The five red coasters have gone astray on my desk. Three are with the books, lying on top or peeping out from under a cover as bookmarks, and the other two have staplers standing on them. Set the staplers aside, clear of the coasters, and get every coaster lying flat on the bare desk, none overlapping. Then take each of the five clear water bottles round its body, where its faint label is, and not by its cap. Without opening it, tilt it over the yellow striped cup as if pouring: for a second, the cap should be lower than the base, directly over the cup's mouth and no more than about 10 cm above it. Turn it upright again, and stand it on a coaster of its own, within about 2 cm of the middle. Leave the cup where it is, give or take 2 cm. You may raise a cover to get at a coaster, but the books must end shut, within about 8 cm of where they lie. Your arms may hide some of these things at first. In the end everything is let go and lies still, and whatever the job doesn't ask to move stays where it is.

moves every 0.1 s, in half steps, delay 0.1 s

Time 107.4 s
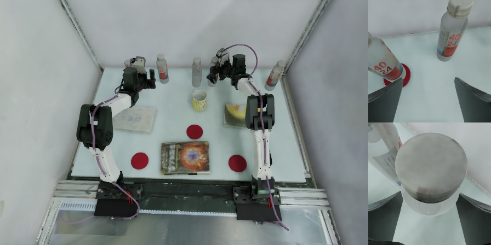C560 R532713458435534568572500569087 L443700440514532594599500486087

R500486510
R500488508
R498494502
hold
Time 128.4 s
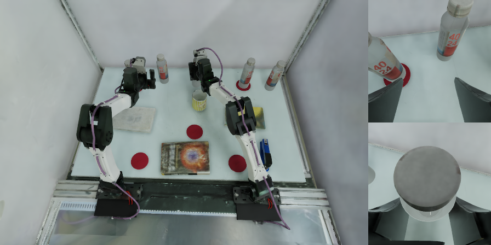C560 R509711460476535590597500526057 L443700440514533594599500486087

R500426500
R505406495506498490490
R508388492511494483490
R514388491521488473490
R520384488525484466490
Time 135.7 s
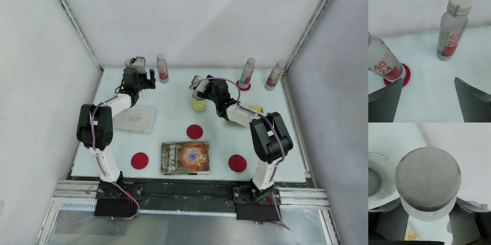C560 R528697421471535589551427545057 L443700440514533594599500486087

R507456419493498544490
R496468415491496543490
R493478422490496537490
R479478421488496539490
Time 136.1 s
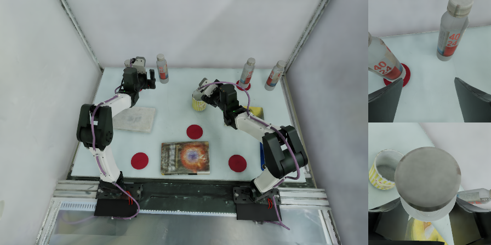C560 R530694406465534587565441549057 L443700440514533594599500486087

R463476422488496539490
R455482426488494537490
R445490424486494538490
R442494429484494538490
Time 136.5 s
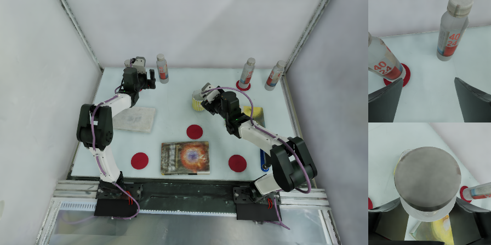C560 R526694397459533585571453552057 L443700440514533594599500486087

R442498433483496536490
R440498433481498537490
R441496435482500539490
R454494449485502534490
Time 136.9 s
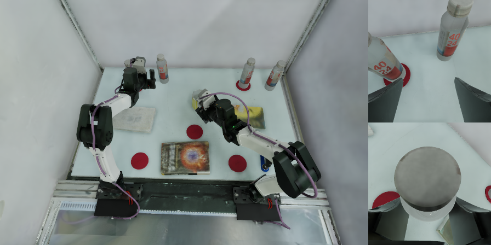C560 R515697386450535579575472560057 L443700440514533594599500486087

R451500455481500537490
R450502466478500540490
R460492478485500534490
R464506485490500529490
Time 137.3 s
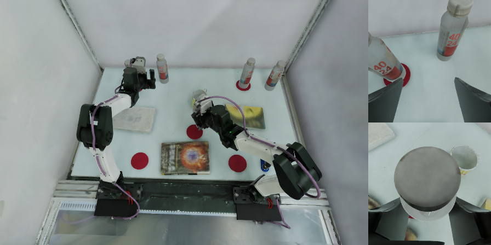C560 R509700379446538575578487562057 L443700440514533594599500486087

R472520492493498522490
R476534495493498516490
R478528494497498513490
R479514498501496512490
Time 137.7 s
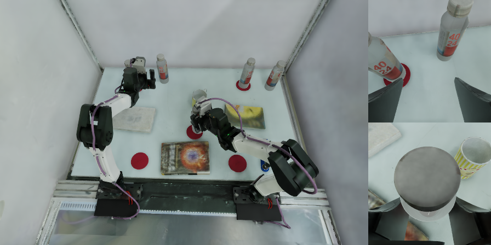C560 R507707378445540573579496561057 L443700440514533594599500486087

R480502500505496513490
R482498504506496511490
R486500503506498511490
R486502503504498509490
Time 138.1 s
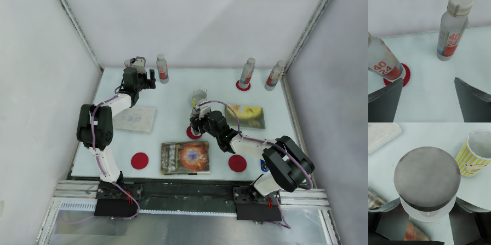C560 R506709377444538573579498561057 L443700440514533594599500486087

R488502503504498509490
R488506501504496507490
R489506498501496506490
R491506496
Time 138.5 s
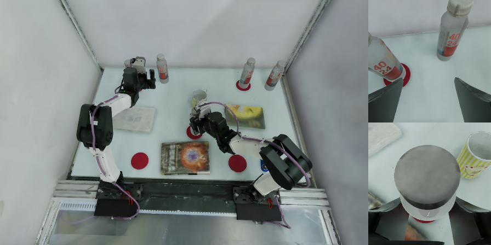C560 R505710378443535574579498561058 L443700440514533594599500486087

R493506495
R493506495
R493506495
R493506495
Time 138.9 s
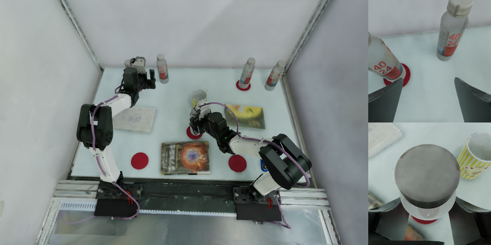C560 R505710378443535574579498561058 L443700440514533594599500486087

R495506495
R495506495
R497506495
R497506495
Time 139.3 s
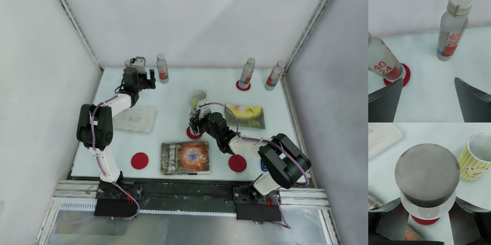C560 R505710378442534574579499562058 L443700440514533594599500486087

R497506495
R499506494
R499506494
R499506494
R499506494
R499506494
R499506496
R499506496
R499506496498498498530 L525502511500504500500
R499506496498498498531 L551506520500508500500
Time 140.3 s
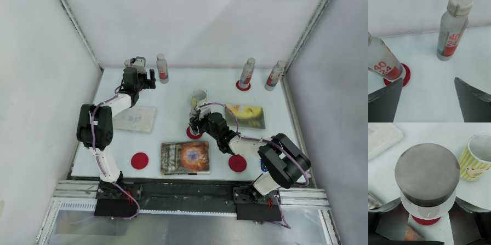C560 R505710378442533574579499562058 L443700440514533594599500486087

R517494476498500498528 L572508529500512500500
R543478462501504496500 L583510533498514500500
R548472465503508495500 L560508524498510500500
R551438471508508498500 L532506514498506500500
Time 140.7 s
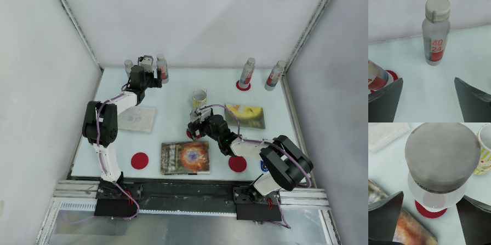C560 R507711372439537570576502565087 L454701444520532593598500478087

R551424479508510498500 L510504506
R562428474505510495500 L501502504
R584442484503518493500 L501502504
R601460494500526492500 L499502504
